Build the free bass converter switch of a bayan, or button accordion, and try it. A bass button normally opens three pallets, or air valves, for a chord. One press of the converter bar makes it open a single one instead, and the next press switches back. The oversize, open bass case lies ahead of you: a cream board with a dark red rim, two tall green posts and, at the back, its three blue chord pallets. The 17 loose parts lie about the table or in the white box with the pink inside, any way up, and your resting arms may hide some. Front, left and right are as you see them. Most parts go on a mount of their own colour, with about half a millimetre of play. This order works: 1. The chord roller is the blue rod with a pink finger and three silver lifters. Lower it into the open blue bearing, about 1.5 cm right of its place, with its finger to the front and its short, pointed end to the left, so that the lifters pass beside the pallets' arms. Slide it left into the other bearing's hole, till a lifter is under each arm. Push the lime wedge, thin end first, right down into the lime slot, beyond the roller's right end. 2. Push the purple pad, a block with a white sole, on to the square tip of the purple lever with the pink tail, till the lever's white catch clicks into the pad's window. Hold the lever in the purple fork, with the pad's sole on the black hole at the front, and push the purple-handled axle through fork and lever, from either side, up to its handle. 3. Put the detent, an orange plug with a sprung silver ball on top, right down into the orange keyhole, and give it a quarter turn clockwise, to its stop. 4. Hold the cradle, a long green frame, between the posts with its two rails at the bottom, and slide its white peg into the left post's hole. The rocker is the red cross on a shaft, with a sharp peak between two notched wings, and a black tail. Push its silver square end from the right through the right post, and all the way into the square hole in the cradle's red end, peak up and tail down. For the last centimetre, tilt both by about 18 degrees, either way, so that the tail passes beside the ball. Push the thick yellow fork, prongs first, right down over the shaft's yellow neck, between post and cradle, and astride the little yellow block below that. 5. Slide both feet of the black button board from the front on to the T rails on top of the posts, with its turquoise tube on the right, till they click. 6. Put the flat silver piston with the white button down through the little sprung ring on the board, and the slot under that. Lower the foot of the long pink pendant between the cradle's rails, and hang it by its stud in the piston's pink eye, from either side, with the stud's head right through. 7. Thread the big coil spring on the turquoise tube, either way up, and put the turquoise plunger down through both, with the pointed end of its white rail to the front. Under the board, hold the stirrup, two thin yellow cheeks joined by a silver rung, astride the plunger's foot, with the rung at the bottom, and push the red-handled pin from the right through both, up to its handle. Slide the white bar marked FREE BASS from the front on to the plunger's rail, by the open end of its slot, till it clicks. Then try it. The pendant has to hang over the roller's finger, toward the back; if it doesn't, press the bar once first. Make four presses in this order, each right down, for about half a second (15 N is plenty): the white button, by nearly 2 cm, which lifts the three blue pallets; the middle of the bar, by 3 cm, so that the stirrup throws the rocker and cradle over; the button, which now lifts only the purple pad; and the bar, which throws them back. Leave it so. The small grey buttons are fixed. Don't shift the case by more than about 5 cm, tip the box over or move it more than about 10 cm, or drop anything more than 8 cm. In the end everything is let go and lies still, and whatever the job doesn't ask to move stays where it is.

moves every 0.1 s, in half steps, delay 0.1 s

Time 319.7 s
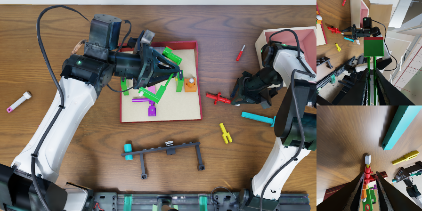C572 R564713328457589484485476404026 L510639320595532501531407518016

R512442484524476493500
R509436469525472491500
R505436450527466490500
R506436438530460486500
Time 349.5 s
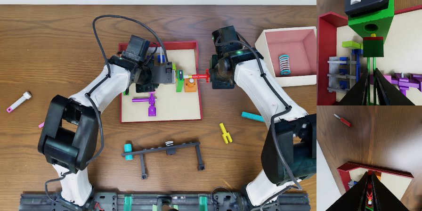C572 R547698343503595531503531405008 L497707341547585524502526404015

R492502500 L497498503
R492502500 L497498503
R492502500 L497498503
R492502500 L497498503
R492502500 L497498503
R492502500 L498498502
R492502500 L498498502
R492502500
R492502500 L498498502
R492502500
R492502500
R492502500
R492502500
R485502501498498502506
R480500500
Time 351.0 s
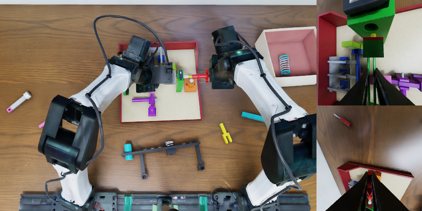C572 R547698342503595531503531405008 L497708341546586525502527404015

R477500501
R489500506
R489498506
R489498506
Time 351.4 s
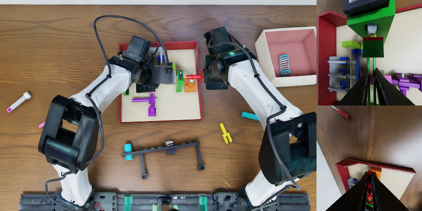C572 R542699342502595532503532405008 L497708341545586525502527404015

R492498507
R496498507
R496498507
R494498507
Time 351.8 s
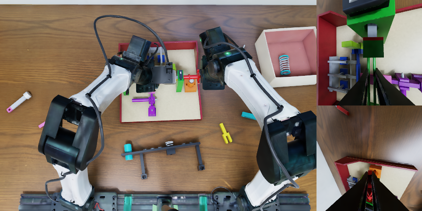C572 R540698342502595531503531405008 L497708341545586525502527404015

R492498507
R489500506
R487500505
R483502504
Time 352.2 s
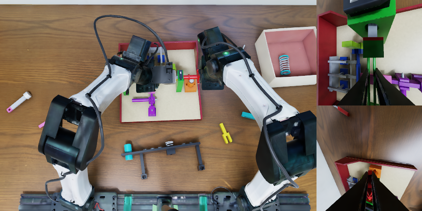C572 R540698342504595531502531405008 L497708341545586525503527404015

R485502505
R487504505
R487504505
R487504503
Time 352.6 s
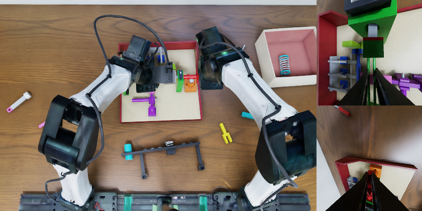C572 R539698342505595532503532405008 L497708341545586525503527404015

R487504503
R487504503
R487504503
R489504504
R493502503
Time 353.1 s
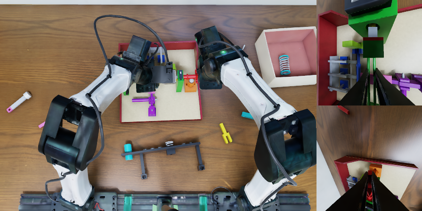C572 R538698342504595531503531405008 L497708341545586525503527404015

hold
R506498501
R508498502
R508498502
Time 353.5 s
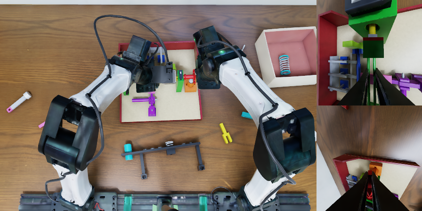C572 R537699342502595530503530405008 L497707341545586525503527404015

R508498502
R508498502
R508498502
R506498501
R506498501
R506498501
R500498500500500498490
R494500499
R492500500
R490500500
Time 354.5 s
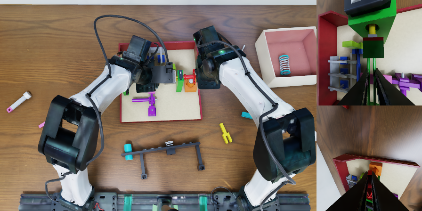C572 R536699342502595530504530405008 L497707341545586525503527404015

R486500499
R482500500
R484500500
R488500499
R488500499
R488500499
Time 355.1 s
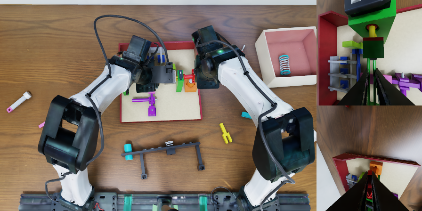C572 R536698342502595530504530405008 L497707341545586525503527404015

R490500500
R490500500
R490500500
R492500500
R492500500
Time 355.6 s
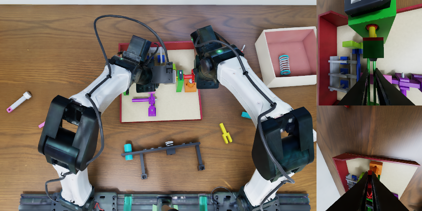C572 R536698342503595530504530405008 L497707341545586526503527404016

R492502500
R492502500
R492502500
R492502500
R492502500
R492502500
R492502500
R492502500 L500500500500500498514
R492502500 L500500500500500498513
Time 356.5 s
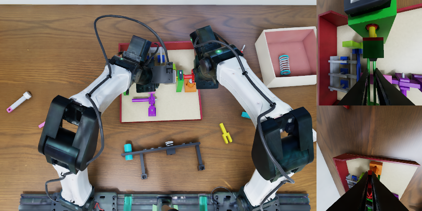C572 R536698342504595530504530405008 L497707341545586526503527404016

R492502500 L500500498500500498510
R492502500 L500510498
R492502500 L499518496494498501500
R492502500 L500516498494498501500
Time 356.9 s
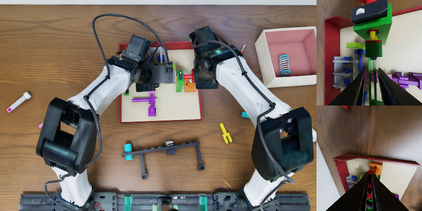C572 R536698342505595531503530405008 L497705342545585527502530405028

R492502500 L491506496494496499500
R492502500 L483494494494496499500
R492502500 L474476488
R492502500 L473454484
R498502502 L486452491
R505500503500500502494 L498462500507502497500
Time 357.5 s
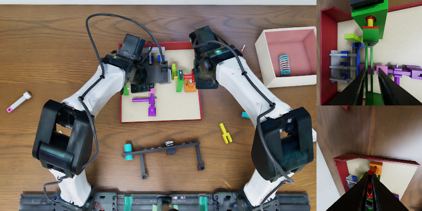C572 R536698342505595531503530405008 L493703340544587525504525403028

R503500503500500502515 L504480499
R503500503500500502515 L504488499
R505500503500500502511 L504490499
R521496507 L504490499
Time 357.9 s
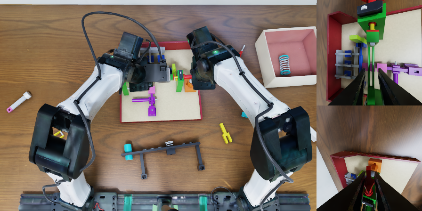C572 R533699341502596529504529404021 L492701340544586526504527404028

R526494510 L504488499
R523494509 L504490499
R520480502 L504492501
R513466495503500497500 L503494503
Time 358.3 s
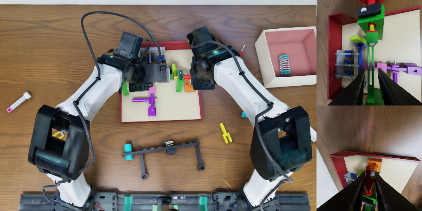C572 R533699342501596529503529404021 L492700339544586526504527404028

R508466493 L502496502
R506460493 L502498502
R506454491505498497500 L502496502
R504452491507498497500 L502496502
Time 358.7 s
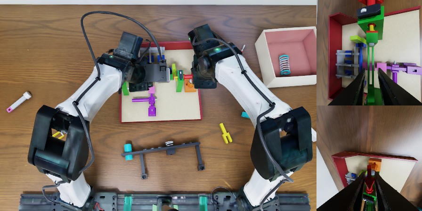C572 R534697341502596528503528404021 L492700339544586526504527404028

R504452493509498498500 L502496502
R504452493509498498500 L502496502
R506454493507498497500 L502498502
R506456493507498497500 L502498502
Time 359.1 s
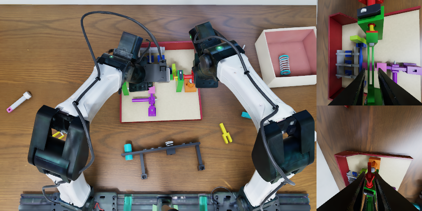C572 R534693340502596528503528404021 L492700339544586526504527404028

R504456493507500497500 L502498502
R504462493507500497500 L502498502
R503466495509498498500 L502498502
R503470495509498498500
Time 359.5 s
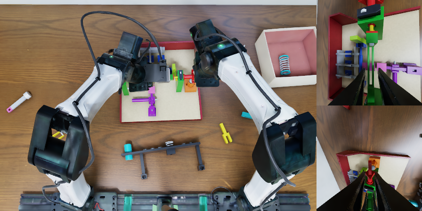C572 R534691340502596528503527404021 L492700339544586526504527404028

R506474493507500497500 L502498502
R506476491
R506478491
R504480493
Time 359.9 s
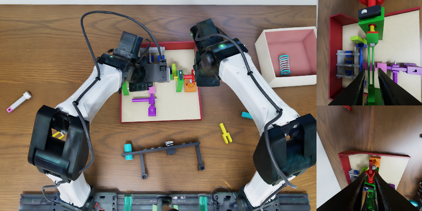C572 R534689340502596529503529404021 L492700339544586526504528404028

R501490494
R501502496
R501506496
R500506498
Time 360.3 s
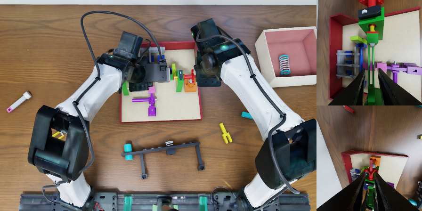C572 R535687339503595531504531405021 L492700339544586526504528404028

R500506498
R500504498
R500504498
R500504498
R500504498
R500504498
R500504498
R516500475493488494519
R529494451490476488519
R541486427487456483509
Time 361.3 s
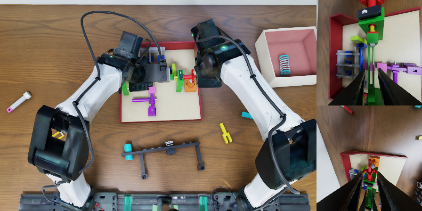C572 R536688337504596529506528404035 L492700340544586526504528404028

R545478418487440483500
R546488420482424482500
R545502428478414481500
R538516439473408484500
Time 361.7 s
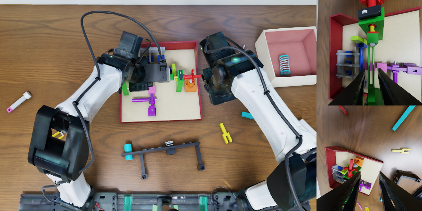C572 R543685323507598521535517408039 L492700340544586526504528404028

R533522444472404488500
R529524451471402494500
R527524453470400495500
R523524460469400501500
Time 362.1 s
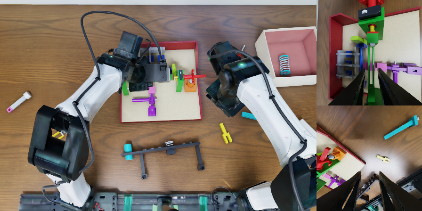C572 R550688313509599508573499431039 L492700340544586526504528404028

R521524462468400505500
R516528473467402509500
R513536478464402513500
R509552498462404514500
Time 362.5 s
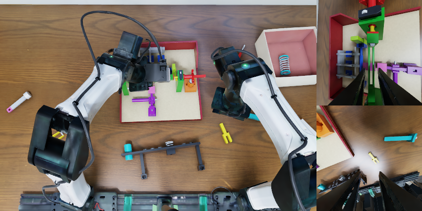C572 R554691308509600497596491473039 L492700340544586526504528404028

R505562513462408516500
R501566523467422519500
R497560534477436521500
R496562526488458518500
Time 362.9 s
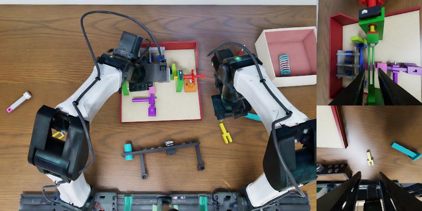C572 R557701308510597480598493517039 L492700340544586526504528404028

R497572514495474515500
R498554500495488511500
R501536488490494508500
R499518496492498507500
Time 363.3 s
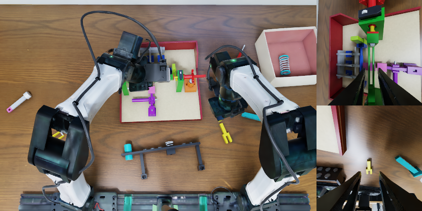C572 R557709311509598480595498531039 L492700340544586526504528404028

R498516498494500507500
R498516498494500507500
R498516498494500507500
R498512498495500505500
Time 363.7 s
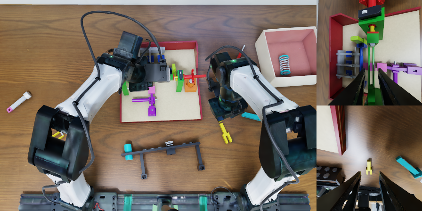C572 R557710311508597479595499532039 L492700340544586526504528404028

R498508498
R498504500
hold
hold
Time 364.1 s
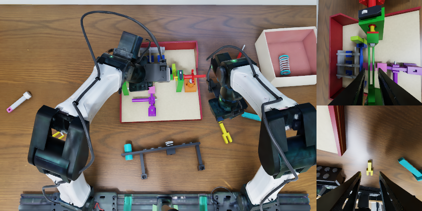C572 R557711311506597477595501532039 L492700340544586526504528404028

hold
hold
R499518496
R496530491498498500500
R497534487
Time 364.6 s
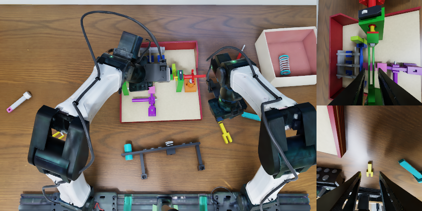C572 R557713311506597478595501532039 L492700340544586526504528404028

R497528487
R496522491
R496518491
R495514493
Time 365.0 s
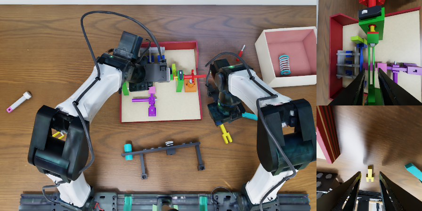C572 R557718309506597477595502532039 L492700340544586526504528404028

R497514493
R497514495
R499516496
R499512496
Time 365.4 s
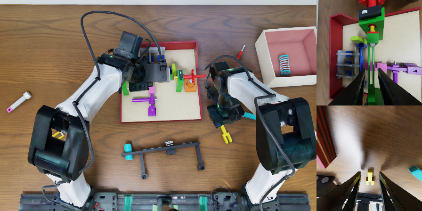C572 R557720308506597477595502532039 L492700340544586526504528404028

R499506496
hold
hold
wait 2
R498502498500500500461
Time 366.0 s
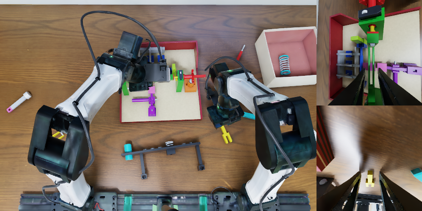C572 R557721308506597477595502532039 L492700340544586526504528404028

R498502498500500500461
R498502498500500500486
R498502498500500498492
R498502498500500498492
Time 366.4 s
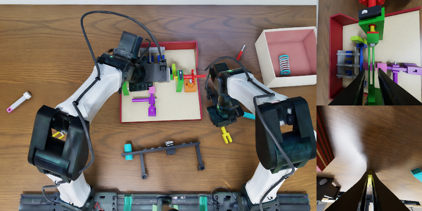C572 R557721308506597477595502532009 L492700340544586526504528404028

R498502498500500498492
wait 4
R500478498 L498486498493496492500
R501456496 L497474493489492485500
R496430499501498504492 L499460487486488479500
R490408510508496510492 L493452486483484474500
R475396521519490525492 L493440484482482469500
